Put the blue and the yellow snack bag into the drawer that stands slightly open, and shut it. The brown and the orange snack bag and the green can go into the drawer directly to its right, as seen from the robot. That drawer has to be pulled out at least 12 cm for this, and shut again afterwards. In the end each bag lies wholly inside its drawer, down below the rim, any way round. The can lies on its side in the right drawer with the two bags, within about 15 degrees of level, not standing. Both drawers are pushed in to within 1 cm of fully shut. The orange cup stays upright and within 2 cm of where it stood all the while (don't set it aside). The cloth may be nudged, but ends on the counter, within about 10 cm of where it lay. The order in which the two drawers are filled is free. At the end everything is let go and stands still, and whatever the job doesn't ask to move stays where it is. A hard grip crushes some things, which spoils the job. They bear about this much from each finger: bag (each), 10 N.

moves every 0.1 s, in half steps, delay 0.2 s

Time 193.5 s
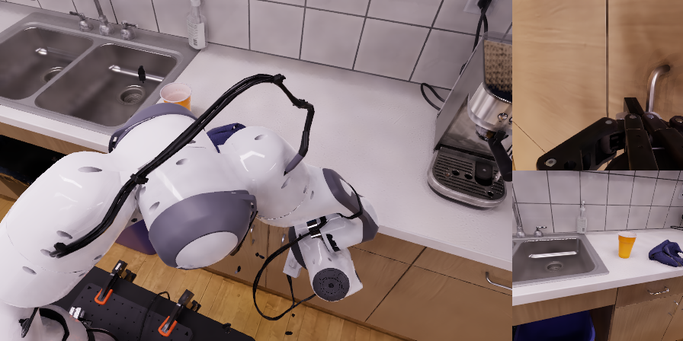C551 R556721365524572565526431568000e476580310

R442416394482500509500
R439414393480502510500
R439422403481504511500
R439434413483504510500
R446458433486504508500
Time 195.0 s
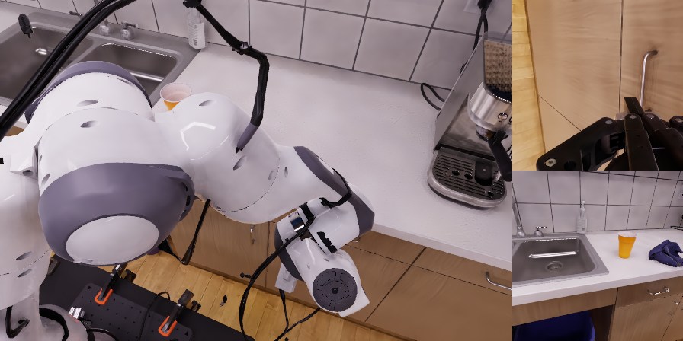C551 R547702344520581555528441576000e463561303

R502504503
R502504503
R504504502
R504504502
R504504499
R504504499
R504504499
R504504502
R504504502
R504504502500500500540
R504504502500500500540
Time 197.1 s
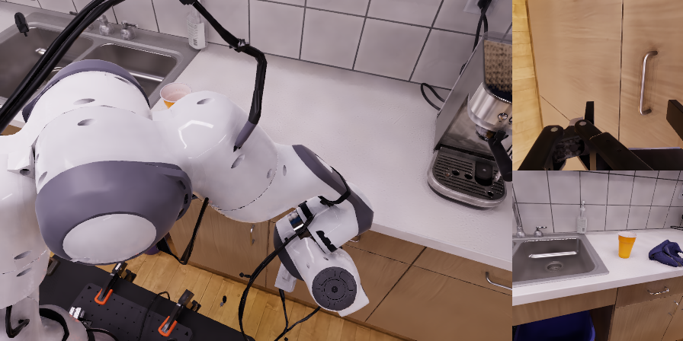C551 R547702344520581555528442576071e463561303

hold
hold
hold
hold
hold
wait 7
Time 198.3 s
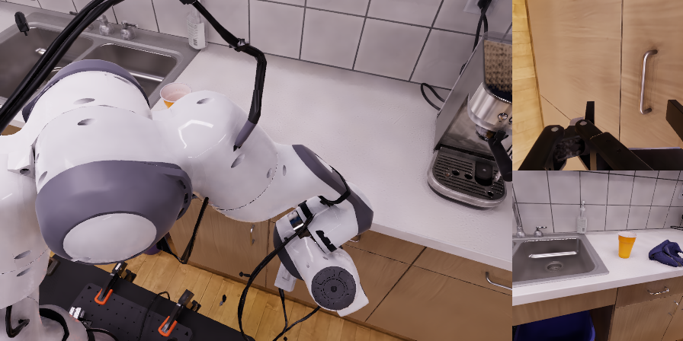C551 R547702344520581555529442576070e463561303

hold
hold
hold
hold
hold
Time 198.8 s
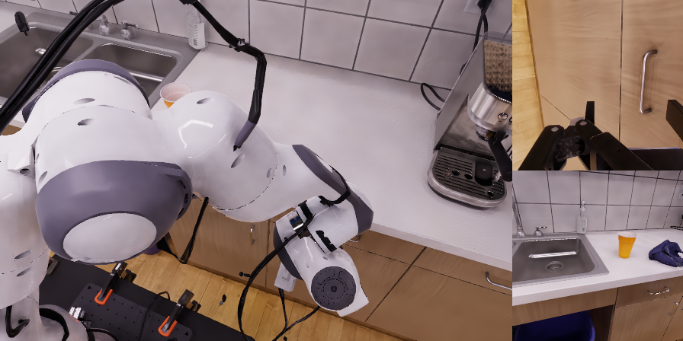C551 R547702344520581555529442576070e463561303

hold
hold
hold
hold
hold
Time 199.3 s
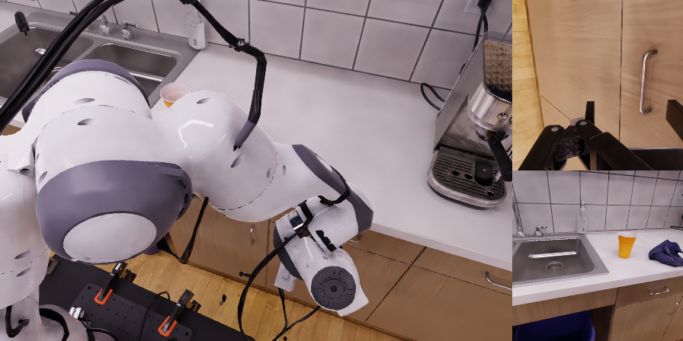C551 R547702345520581555529442576070e463561303

done
